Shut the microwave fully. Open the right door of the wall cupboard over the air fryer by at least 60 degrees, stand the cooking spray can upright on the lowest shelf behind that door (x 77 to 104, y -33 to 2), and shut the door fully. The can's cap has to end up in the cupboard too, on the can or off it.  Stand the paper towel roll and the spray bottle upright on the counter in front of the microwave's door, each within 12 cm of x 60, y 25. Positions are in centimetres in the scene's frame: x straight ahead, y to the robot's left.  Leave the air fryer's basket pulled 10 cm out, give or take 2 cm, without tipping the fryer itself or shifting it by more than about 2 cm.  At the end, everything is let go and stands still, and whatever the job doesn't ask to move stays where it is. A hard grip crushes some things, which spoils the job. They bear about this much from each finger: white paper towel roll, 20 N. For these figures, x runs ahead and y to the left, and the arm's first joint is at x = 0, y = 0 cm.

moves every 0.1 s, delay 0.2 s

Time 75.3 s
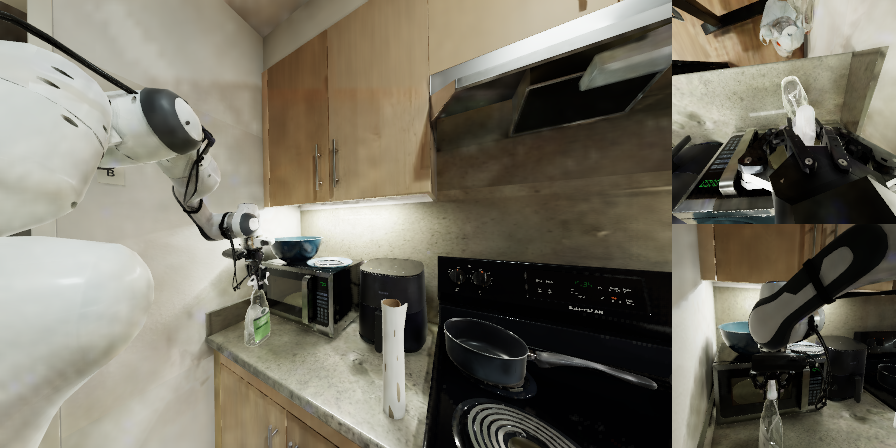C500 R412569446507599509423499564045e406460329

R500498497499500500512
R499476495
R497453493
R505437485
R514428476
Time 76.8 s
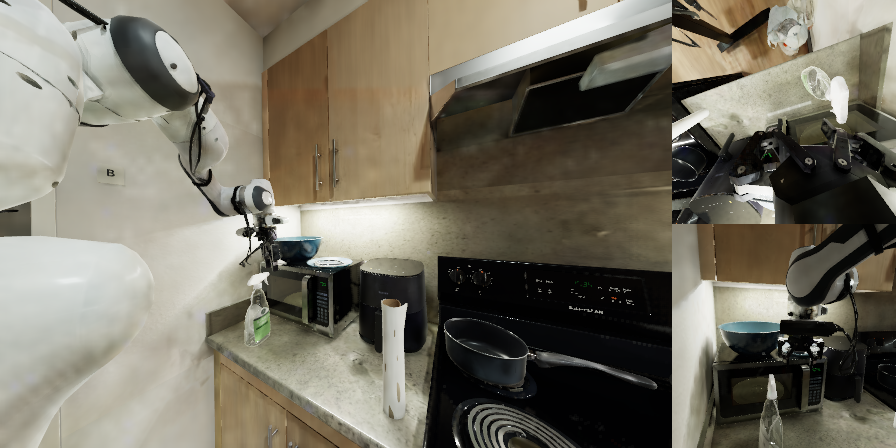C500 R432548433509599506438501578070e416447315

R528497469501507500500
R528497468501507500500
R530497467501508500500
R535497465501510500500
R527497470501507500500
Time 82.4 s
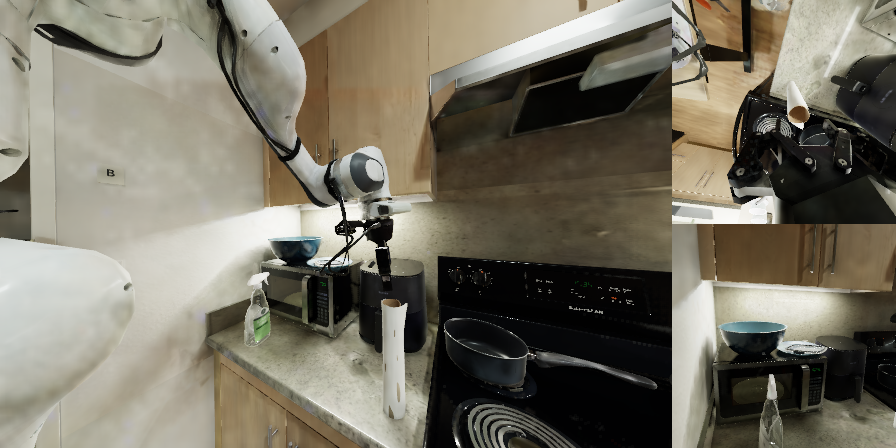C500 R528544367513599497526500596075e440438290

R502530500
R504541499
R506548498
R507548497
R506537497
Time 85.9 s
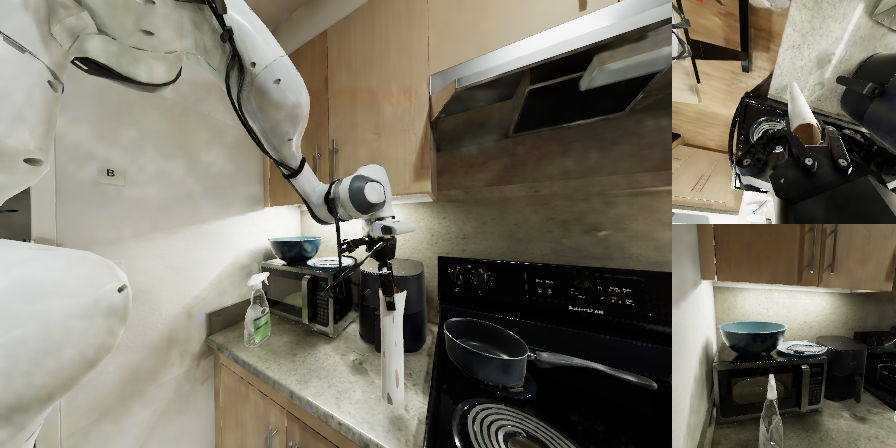C500 R529555367513599497526499596047e440440297

hold
hold
hold
R487501509500495500500
R475501517500490500500
R463501524500486500500
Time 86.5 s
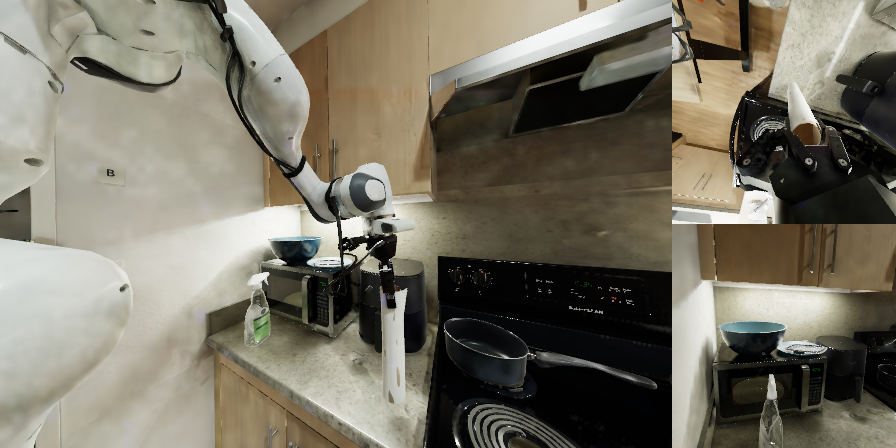C500 R530554367513599497526500596047e439440297

R468502519500489501500
R466502518501488501500
R465502518501487501500
R459502521501485501500
R467502516502488501500
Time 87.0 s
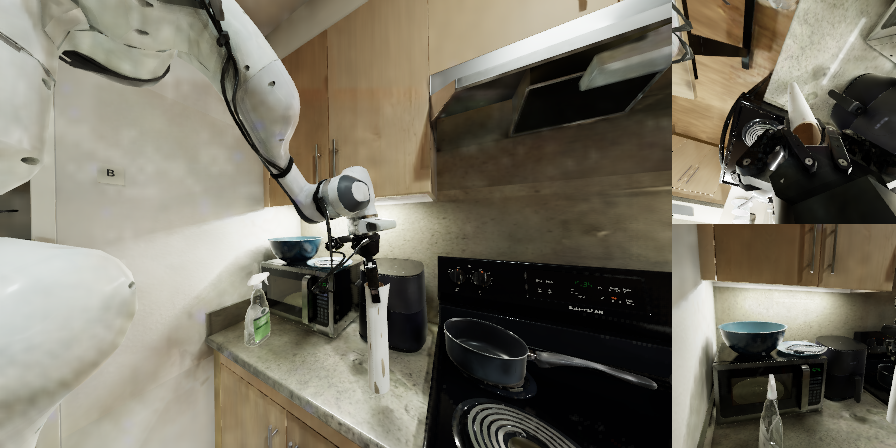C500 R520553375515599497514501599047e438440297

R466503518502487501500
R466503519502486501500
R461503523502484501500
R470503518502486501500
R469503519502486501500
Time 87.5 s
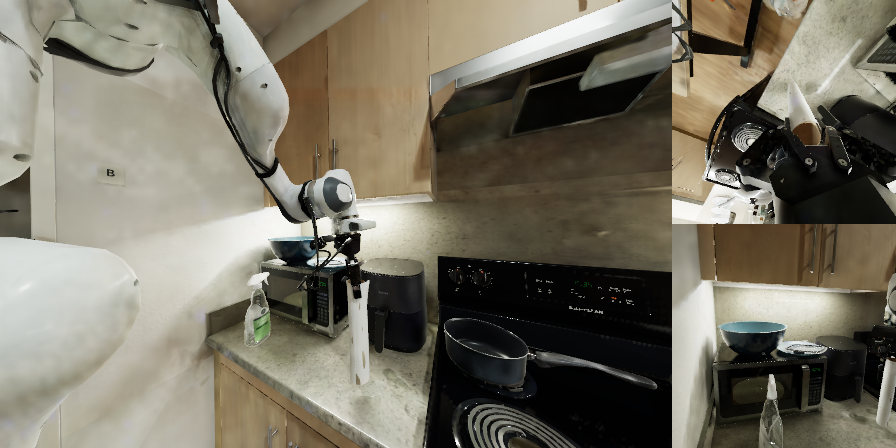C500 R508553382514599498500502600047e436439295

R467503520502484501500
R462503523502482501500
R470503518502486501500
R469504519502486501500
R468504521502484501500
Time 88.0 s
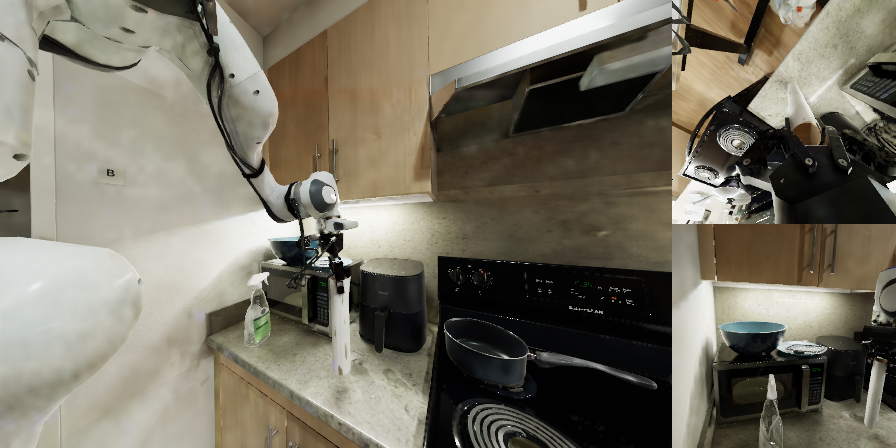C500 R496553390514599500484502599047e435439295

R463504525502482501500
R471504520502486501500
R470504522502486501500
R469504524502485501500
R464504529502483501500
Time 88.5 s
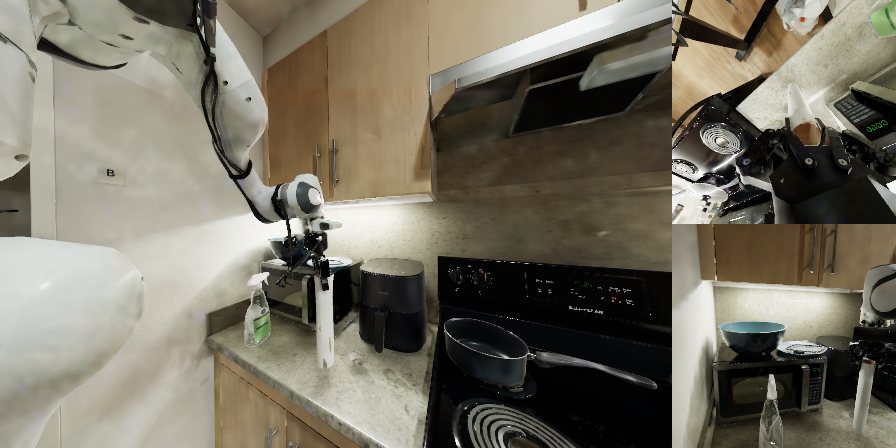C500 R484553397514599502469502595047e433439296

R472504524502487501500
R471505526502487501500
R470507528502485501500
R465508532501483502500
R473509527501487501500
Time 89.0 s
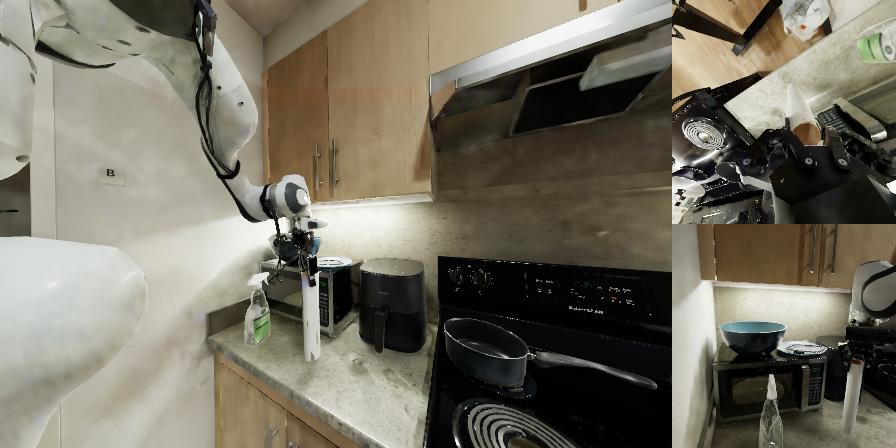C500 R472552404513599505454502589047e431439297

R472509528501487501500
R470510530501486501500
R464509533501483501500
R473509527501487501500
R471510528501486501500
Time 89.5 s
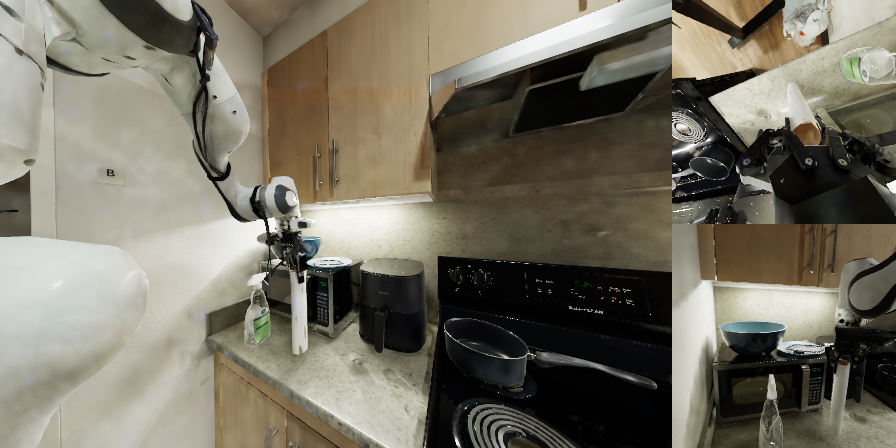C500 R460552411512599507441501580047e428440300

R470510530500485501500
R466510532500484502500
R474510526500487502500
R476514524500488501500
R480516521499489501500
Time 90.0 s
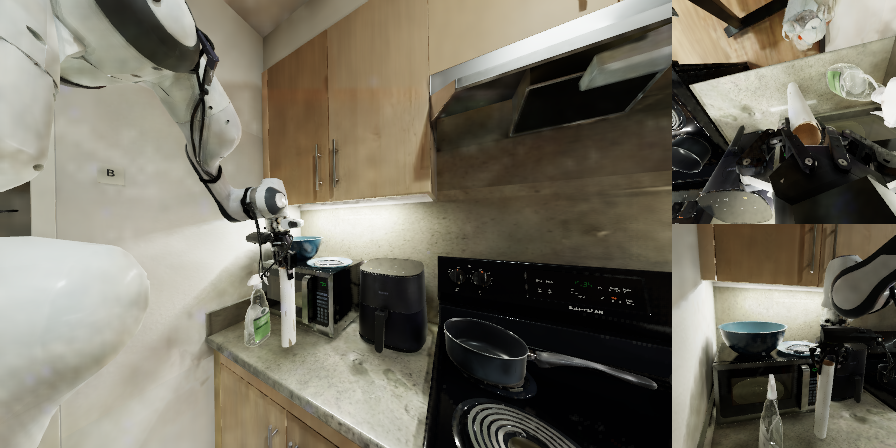C500 R449551420511599510428501570047e424441304

R482515518499491502500
R487520515500493502500
R492522511500495502500
R495524509500497502500
R496523510501497502500
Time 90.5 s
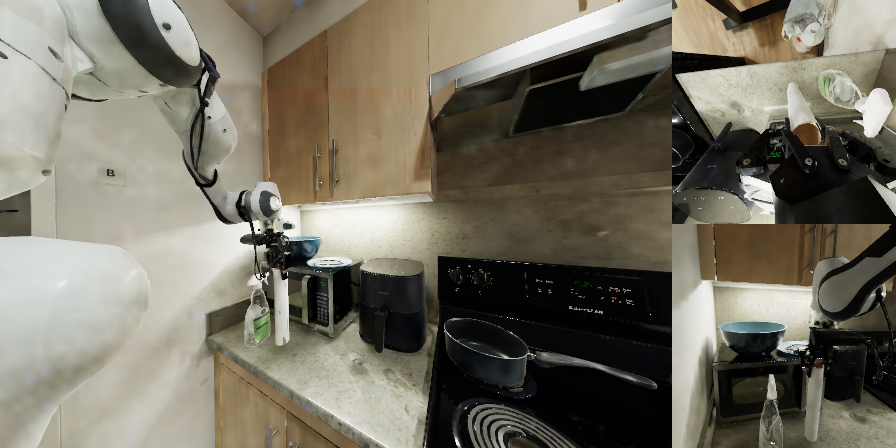C500 R442553424510599510422501563047e422443309

R496522510501497502500
R497519509501498502500
R497519509501498502500
R498519508501498502500
R498519508501498502500
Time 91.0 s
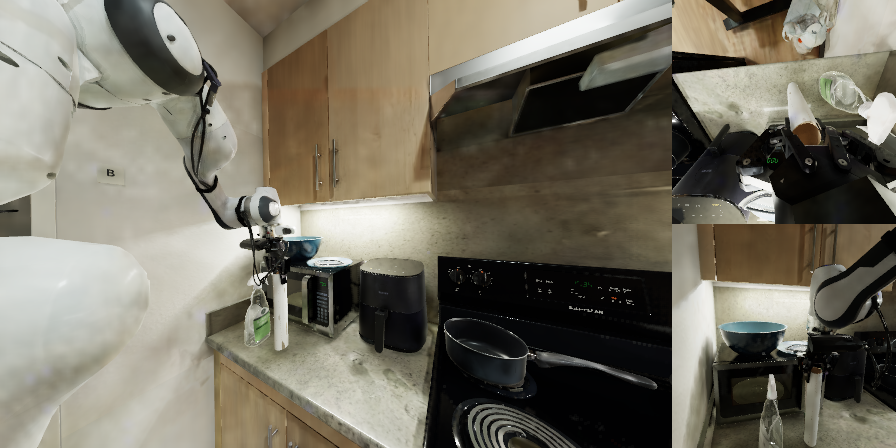C500 R442558425510599509422502562047e421445311

R498517508502498502500
R498515508502498502500
R498513507502498502500
R498512506501498502500
R498512506501498502500
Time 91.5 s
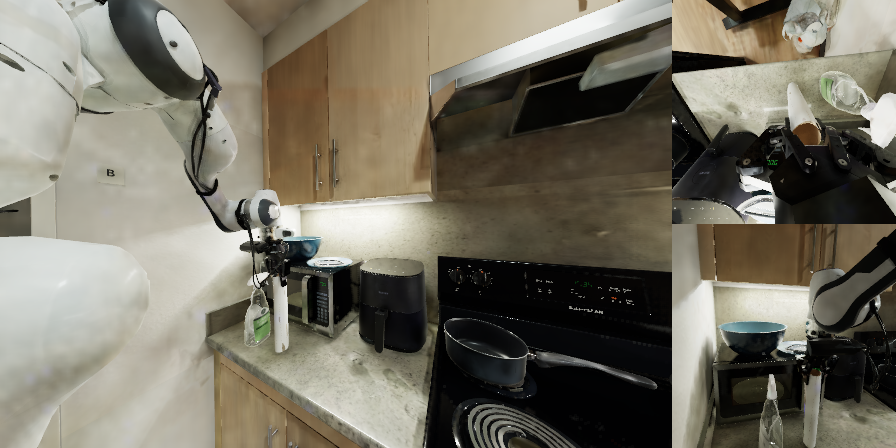C500 R442560425510599509422502562047e420445312

R498512506501498502500
R499511505
R501508504
R501503502
hold
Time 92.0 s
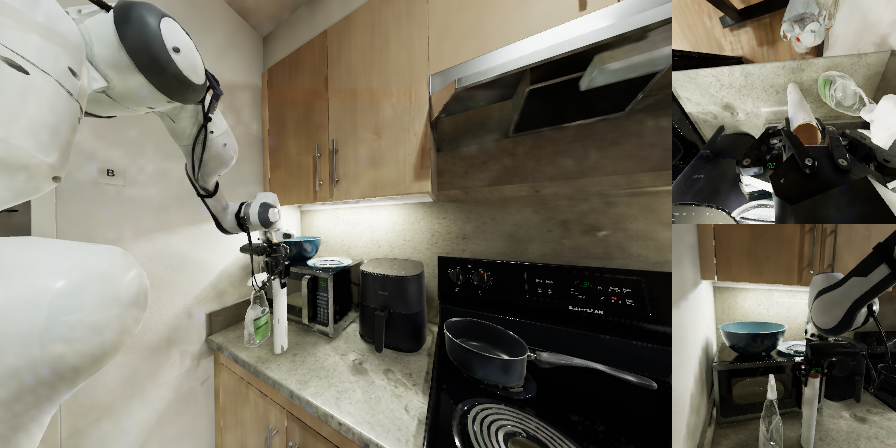C500 R441562426509599510421501561047e420446314

R500498500
R499498500
hold
hold
hold
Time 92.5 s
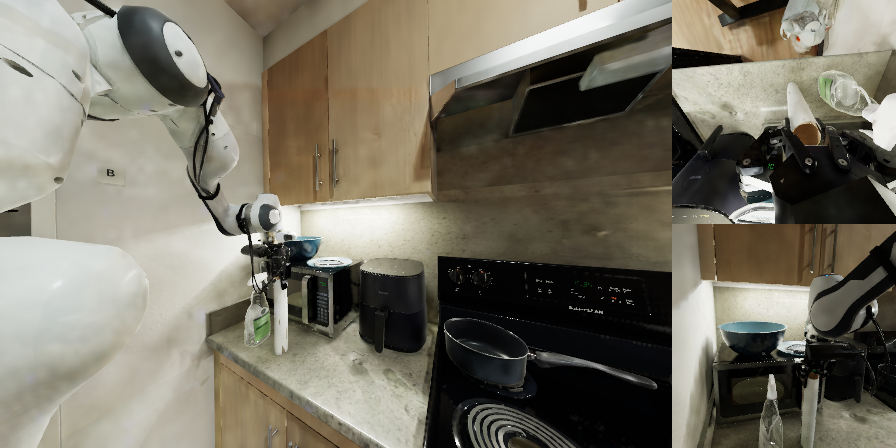C500 R441563427509599511421500561047e420446314

hold
R500499499500500500528
R500499498500500500528
R500498498500500500524
R500498498500500500516
R500498498500500500507
R500498498
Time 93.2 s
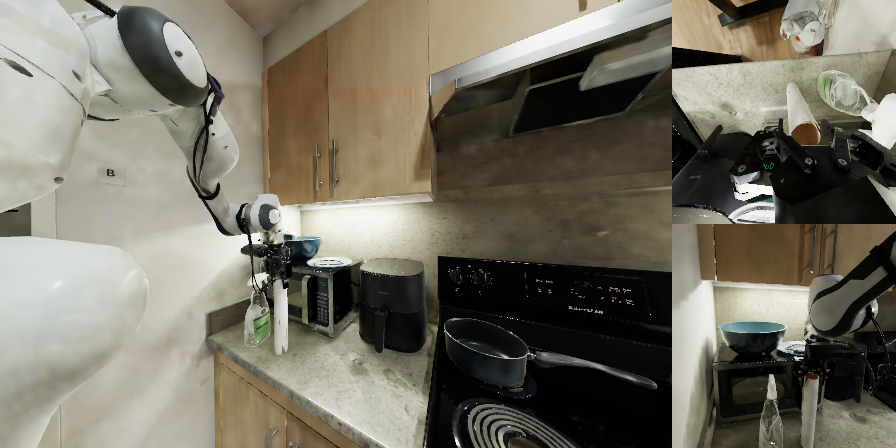C500 R441563427509599511421500561071e420446314

R498474496
R496451493
R511443488501499499500
R527445484502499498500
R542467481502499497500
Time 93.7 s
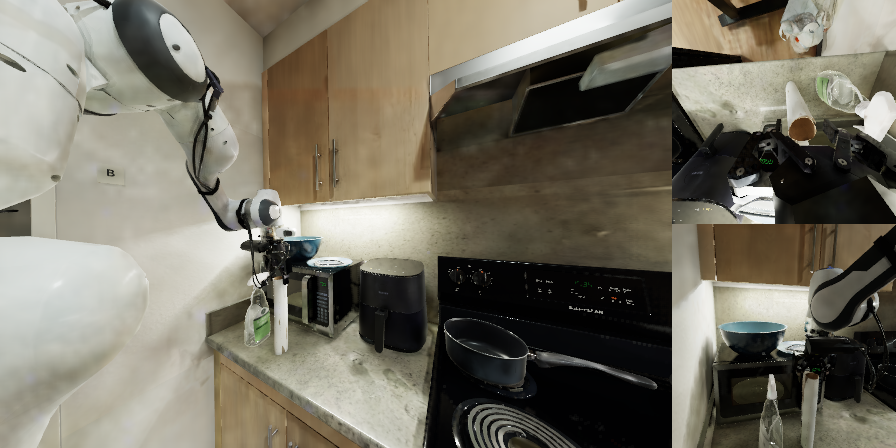C500 R441557427508599511420499560075e421445312

R550489480502499497500
R552505480502498496500
R538510485502498496500
R536511489503497496495
R537509490504497496495
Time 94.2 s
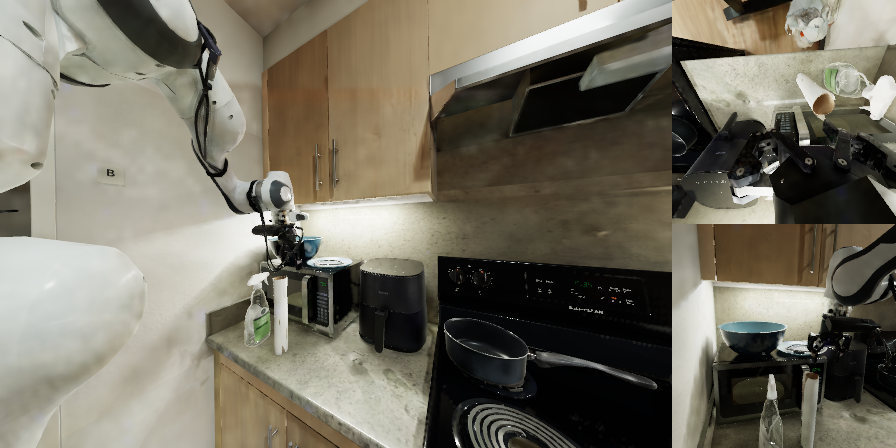C500 R455545423509599515420499560075e426441303

R544508489504496496500
R536506490503497496500
R537506490504497497500
R538507490504497497500
R543508489505497497500
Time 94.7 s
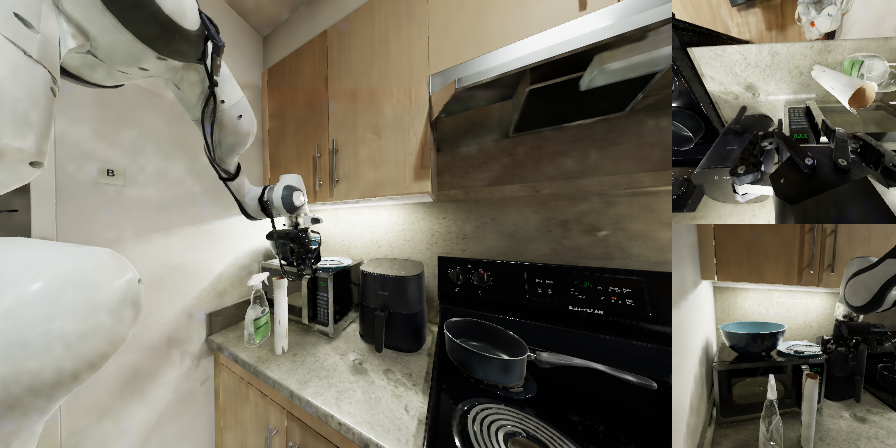C500 R470548419512598518418500558070e429441303

R534507491504498498500
R535508492504498498500
R536509493504497497500
R542511493505497497500
R535511494504498497500
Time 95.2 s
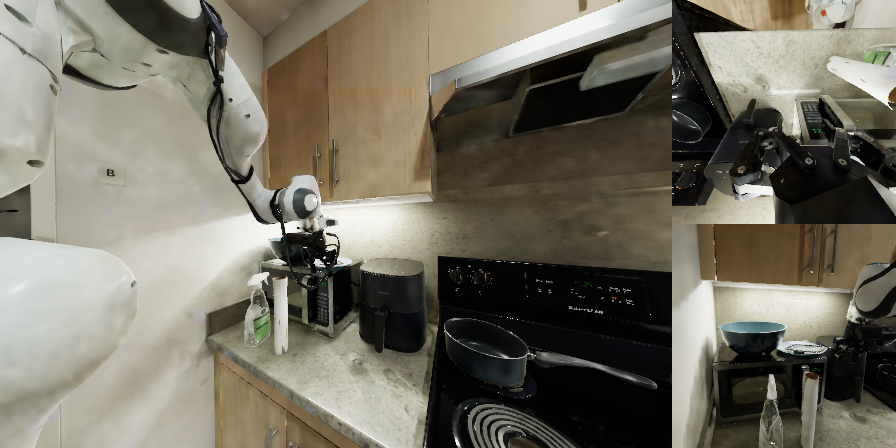C500 R484550416514596522417500556070e431441302

R538514495504498497494
R539516497504497496494
R545519497505497495500
R537517498504498496500
R536521498502498497500
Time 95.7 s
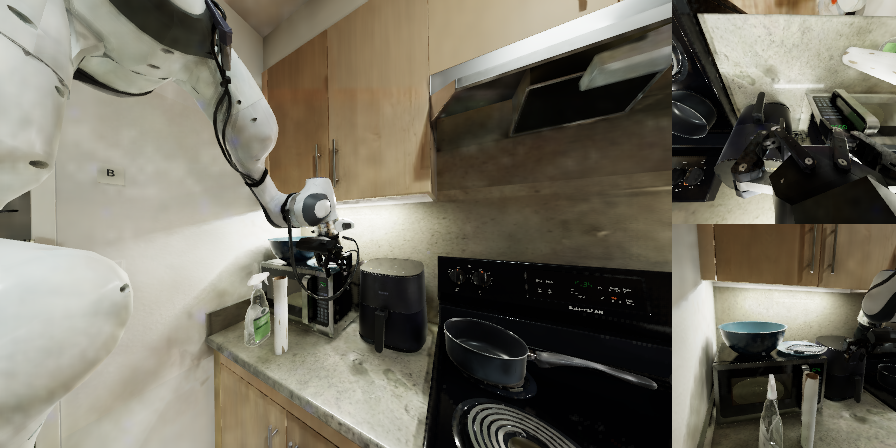C500 R497552413516595528415498553063e434442304

R536523500501499498500
R541525502
R536521505
R536526507500499497500
R535530510500499497500
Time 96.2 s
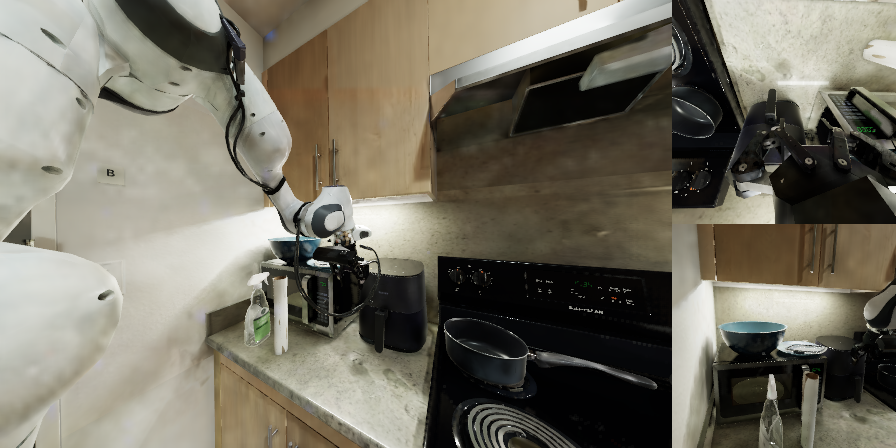C500 R510559410516594530415498553063e437445309

R537534510
R533530509
R530529509
R526525510
R523522510
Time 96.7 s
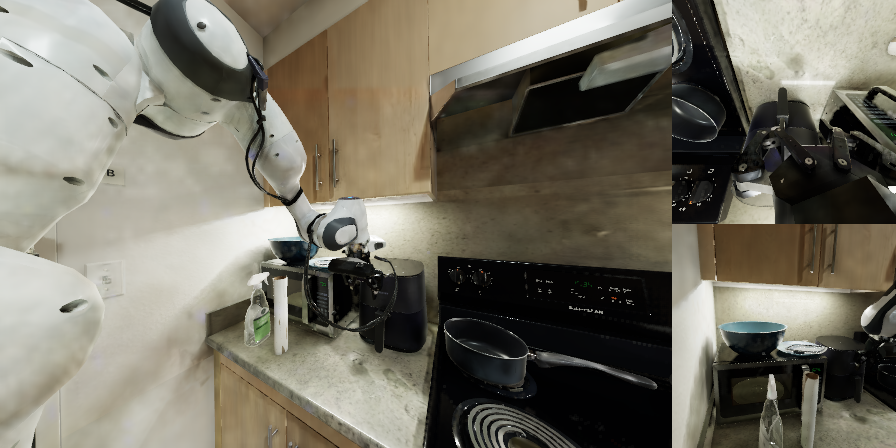C500 R521567410516594529415499552063e442450317

R521520509
R519517508
R517515507
R515514507
R514513506
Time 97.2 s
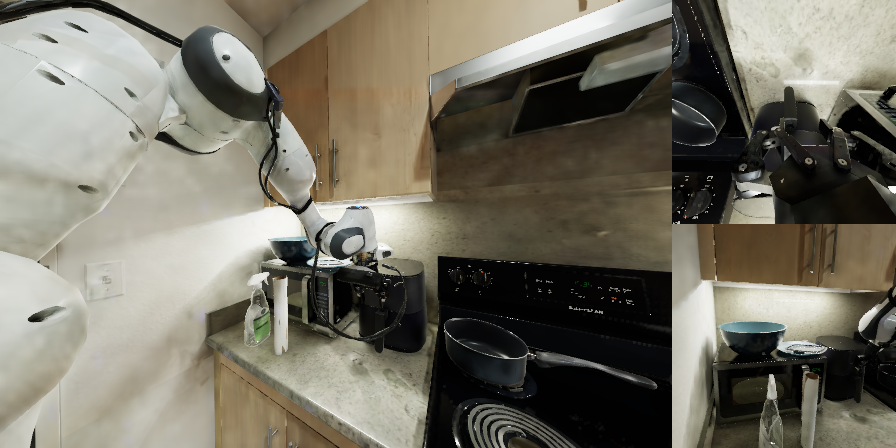C500 R527574411516594529415499552063e446454322

R514513506
R514513506
R512511505
R510509505
R508507505
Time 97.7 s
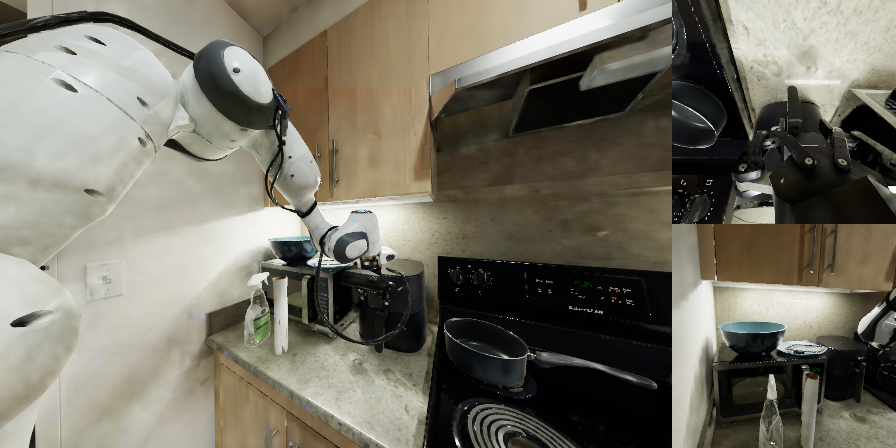C500 R530577411516594529415499552063e448457324

R506505505
R506505504
R506505504
R505505503
R504504502
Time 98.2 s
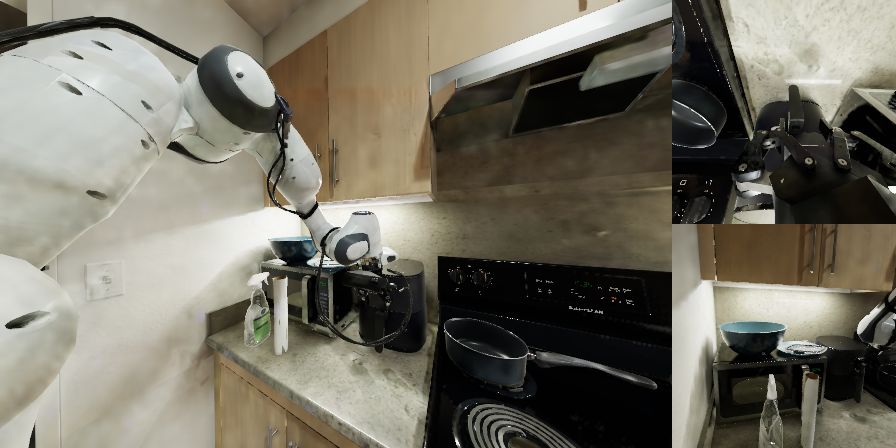C500 R531577412517594530414499552063e448458325

R502502501
hold
hold
hold
hold
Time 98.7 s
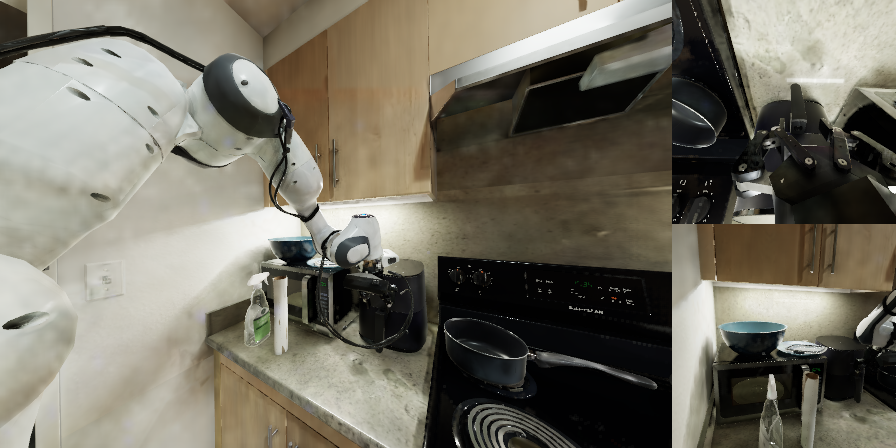C500 R532579413518594530414500552063e449459326

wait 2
R504511507
R508523515
R512532521
R515541522
R515545521
R513537517
R510527514
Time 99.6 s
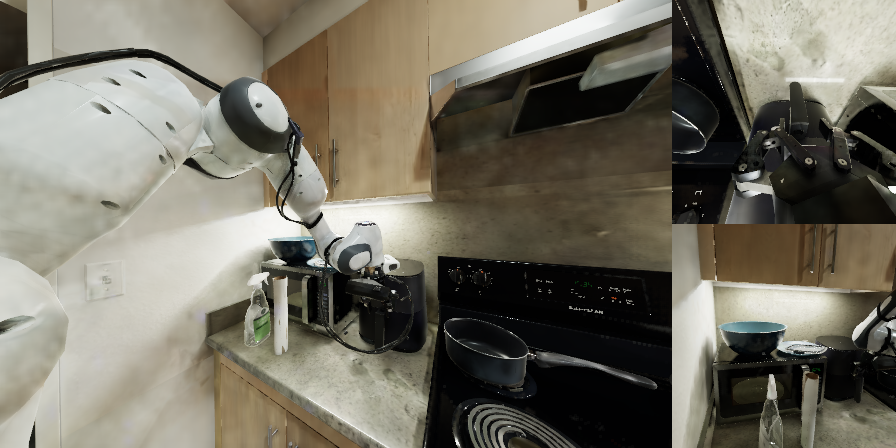C500 R533586417517594530414499552063e452464330

R508514510
R505505507
R503500505501500500460
R502500503501500500460
R501500502500500500460
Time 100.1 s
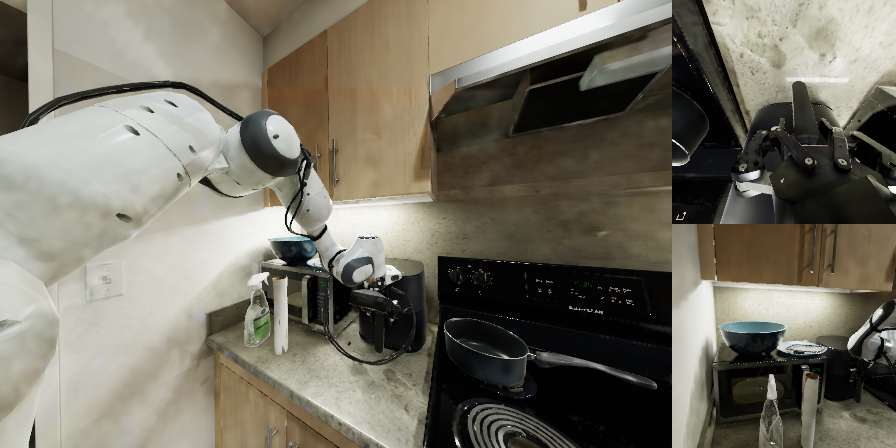C500 R536594420518594530415500552062e455472335

R501501501500500500460
R500501501500500500460
R500502501500500500466
R500502501500500500465
R500502501500500500465
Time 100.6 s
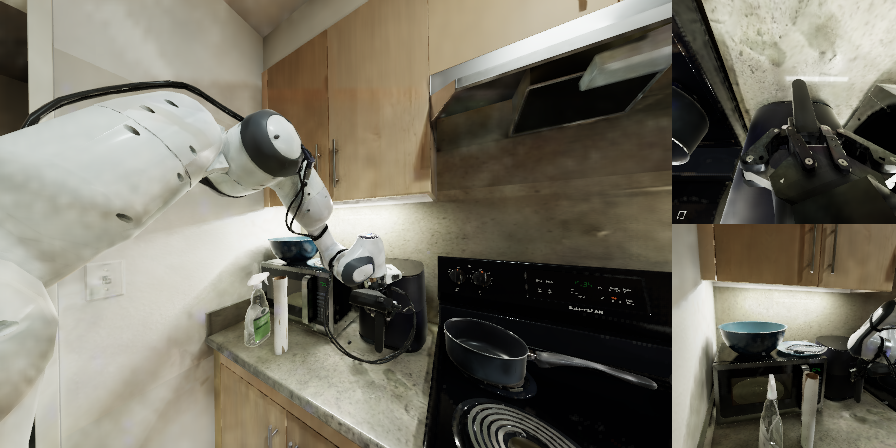C500 R536594421518594530415499552034e455472335

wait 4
R497502494
R493502488
R485502475
R478503463
R472503453
R473503454
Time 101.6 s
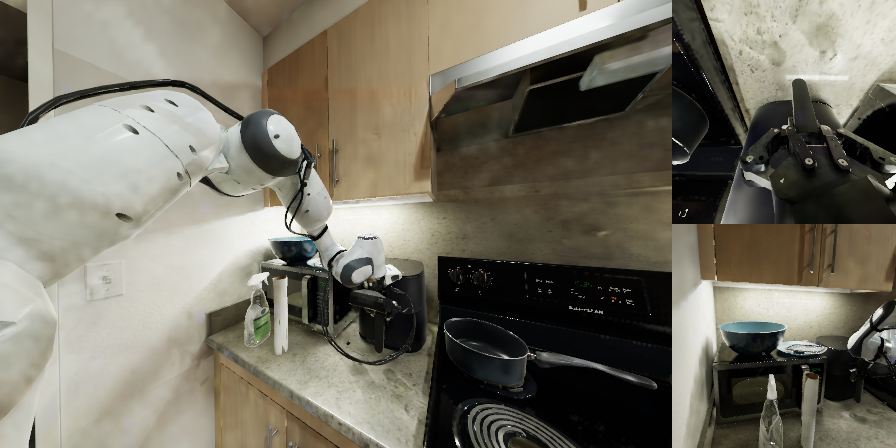C500 R536594420519593532415500552034e455471334

R473503455497500502490
R475503457497500502490
R476503460497500502490
R478503463497500502490
R480502466
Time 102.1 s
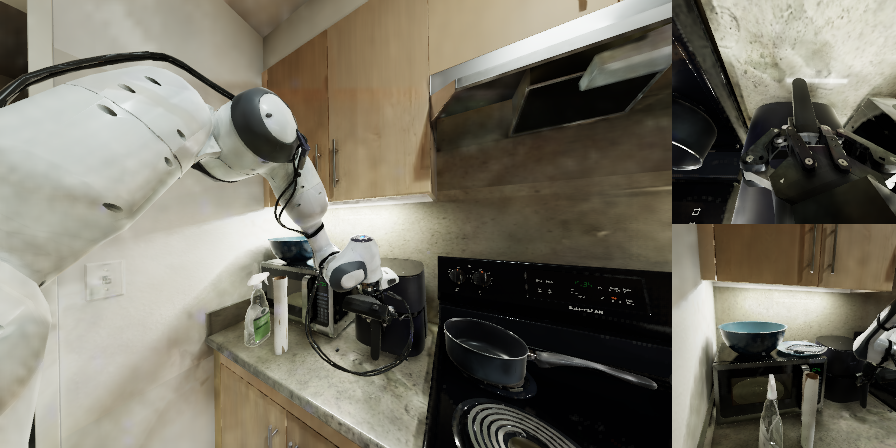C500 R531594411520593532415500552034e454466330

R482502469
R483502472
R484502473
R485502474
R485502475
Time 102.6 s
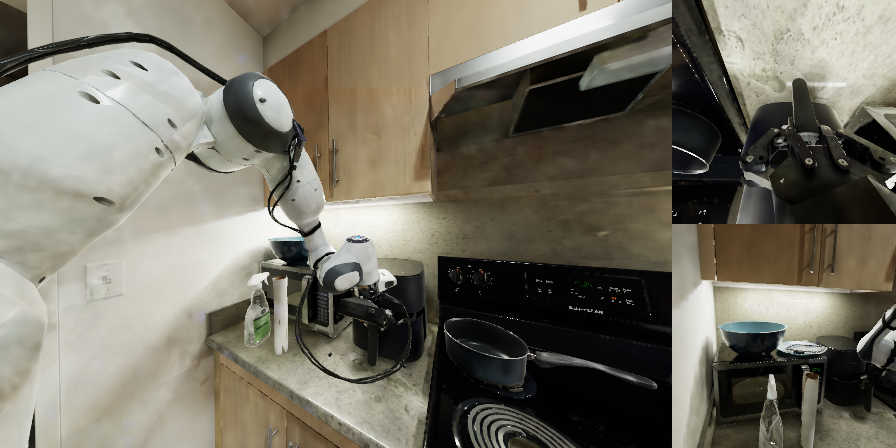C500 R527594405519593531415500552034e453462327

R487502477
R488502480
R489502482
R490502483
R490502483
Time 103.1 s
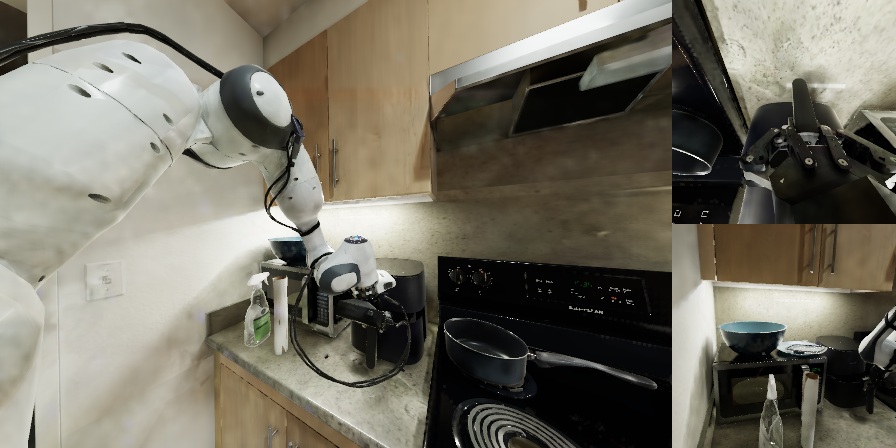C500 R526594403519593531415500552034e453461326

R490502483
R491502485
R493502489
R496502493
R499501498
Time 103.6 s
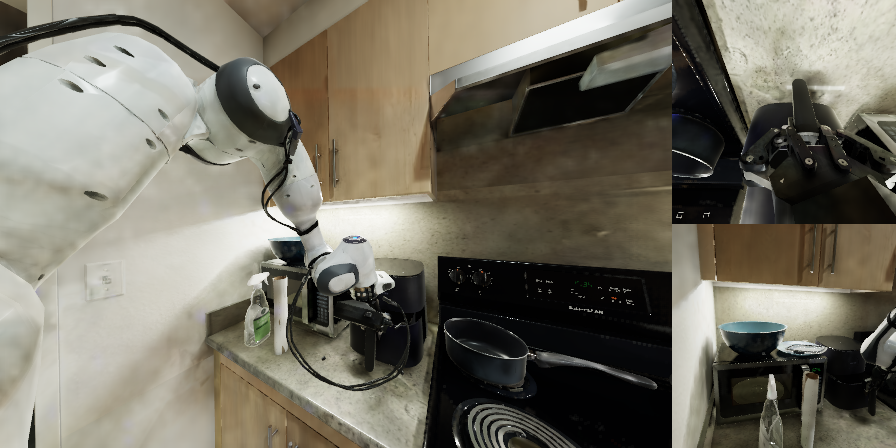C500 R524595400519593530415500552034e453459325

hold
R501501502
R502501502
R502501502
R502501502
R502501502
R502501502
R502501502
R502501502
R501501502500500500536
R501501502500500500536
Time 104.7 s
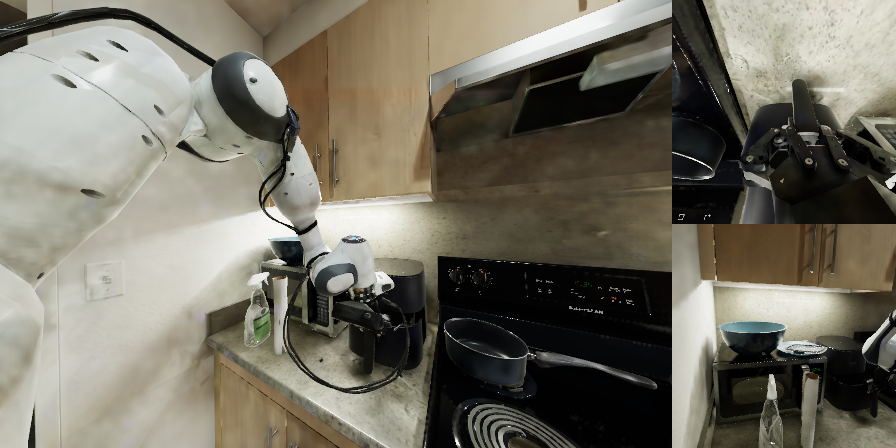C500 R523595398518594530415500552034e452459324

R501500502500500500536
R502498504501499499528
R501495506501499499519
R501493506502499499511
R498477500
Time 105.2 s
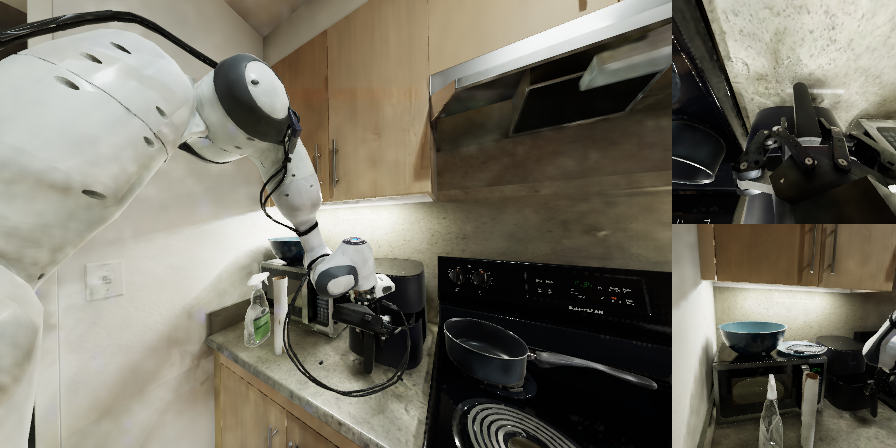C500 R523596397517594529415500552064e453459324

R494461492
R490446486501500499505
R483437480499500500505
R476434478499501501509
R472434478499502502506
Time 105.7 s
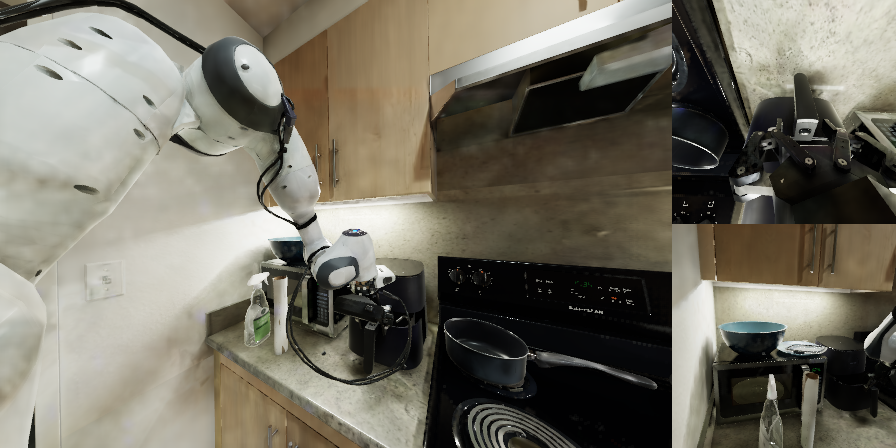C500 R524587399519593531414501551074e450455320

R470437478500502503511
R470439477500503503507
R476458480500503503505
R481476483500503503500
R486492487499502502500
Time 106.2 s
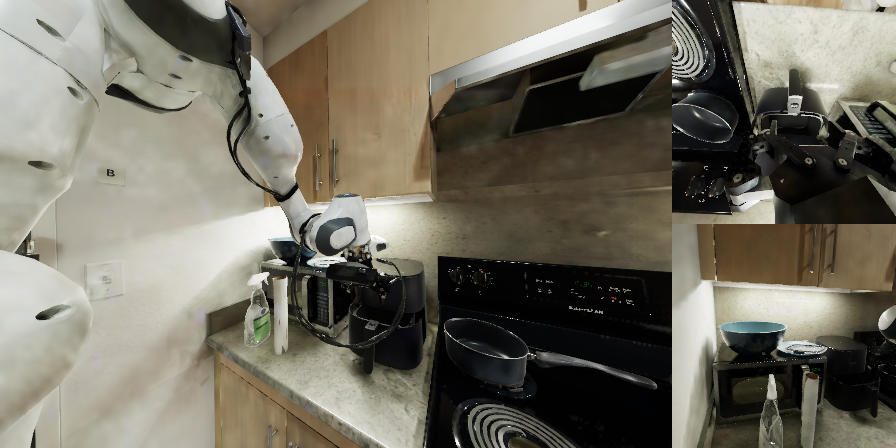C500 R519564395520593531413502550088e441444306

R490500490499502502500
R492502492
R493501494
R494499495
R495498497
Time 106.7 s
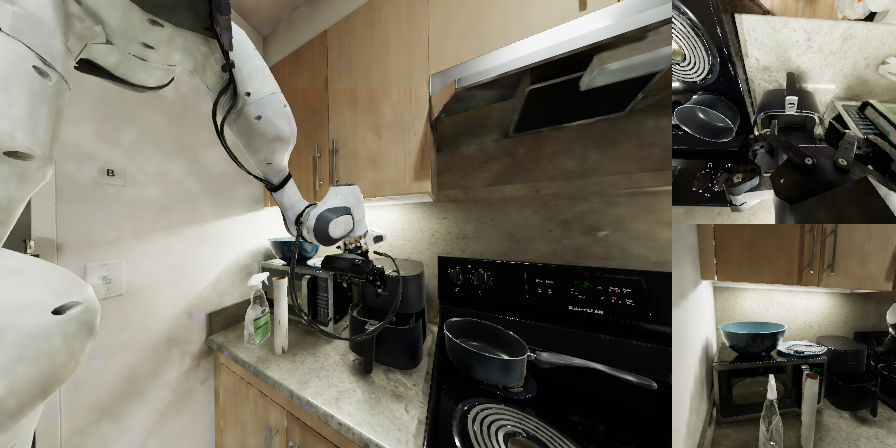C500 R516560393518593531414500551088e439441299

R497497498
R499498498
R500499499
hold
hold
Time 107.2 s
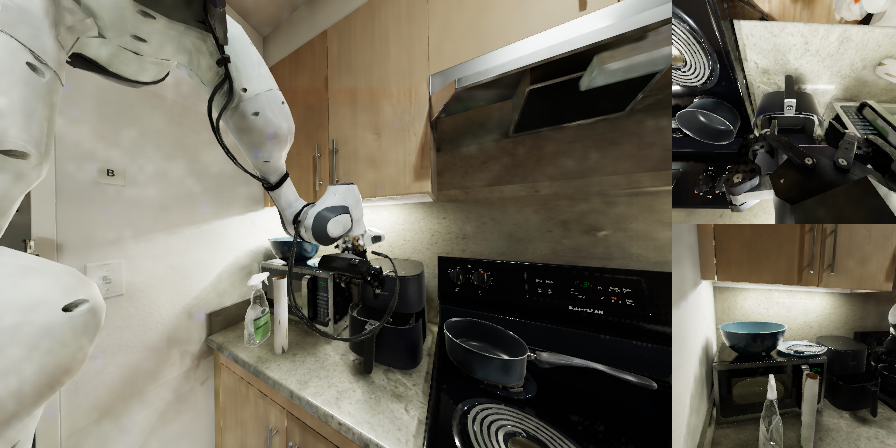C500 R515560392518594530414499552088e439440298

hold
hold
hold
hold
hold
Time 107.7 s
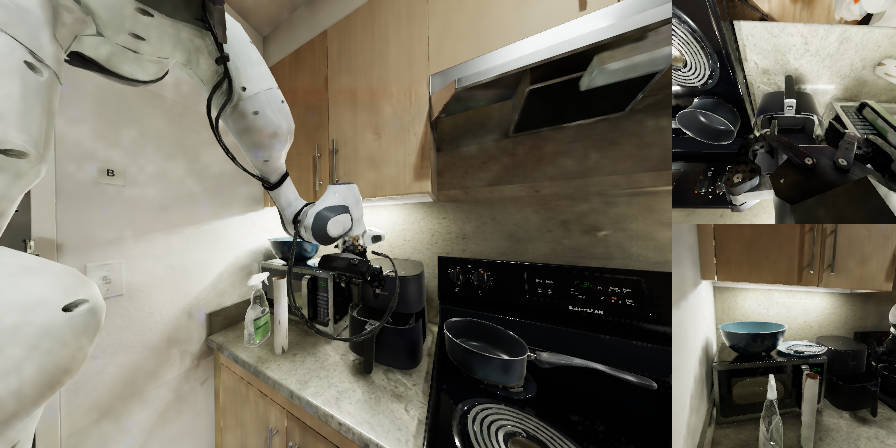C500 R515560391518594531414499552088e439440298

hold
hold
hold
hold
hold
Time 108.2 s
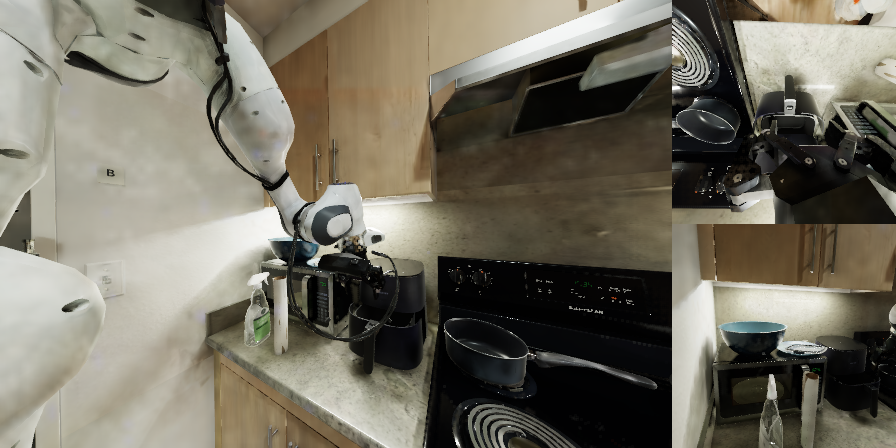C500 R515560391518594531414499552088e439440298

hold
hold
hold
hold
hold
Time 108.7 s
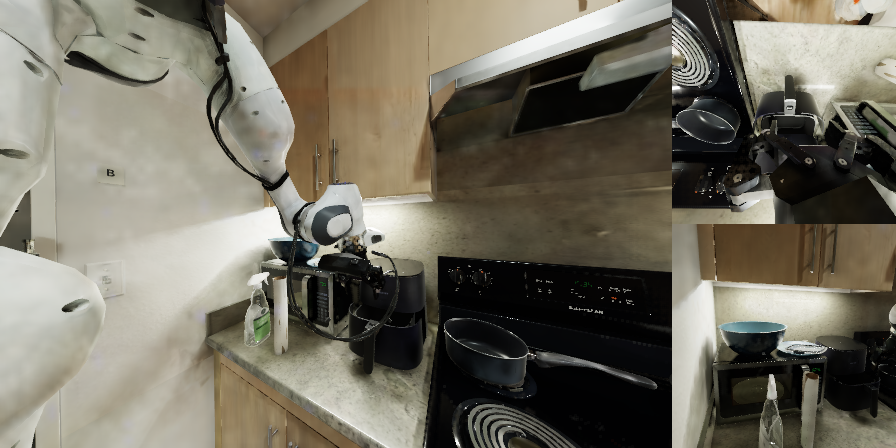C500 R515560391518594531414499552088e439440298

done
